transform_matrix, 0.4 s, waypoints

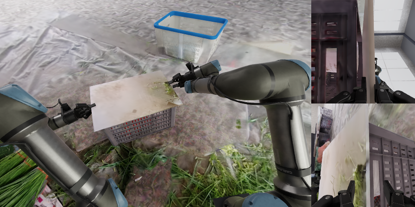R 759 -173 267, 19 83 -52, 12 -55 -83, 53. L 638 344 278, 42 -91 0, 0 0 100, 14. Camera 15 7 966, 64 -5 -76, -13 -99 -4
right matrix: 0.974 0.124 0.189 0.759 -0.092 -0.548 0.831 -0.173 0.206 -0.827 -0.523 0.267; gripper: 0.053
left matrix: 0.906 -0.002 0.423 0.638 0.423 -0.002 -0.906 0.344 0.003 1.000 -0.001 0.278; gripper: 0.014

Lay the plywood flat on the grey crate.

right matrix: 0.973 0.128 0.193 0.764 -0.093 -0.549 0.831 -0.194 0.212 -0.826 -0.522 0.281
left matrix: 0.905 -0.002 0.425 0.638 0.425 -0.001 -0.905 0.345 0.002 1.000 0.000 0.266; gripper: 0.000
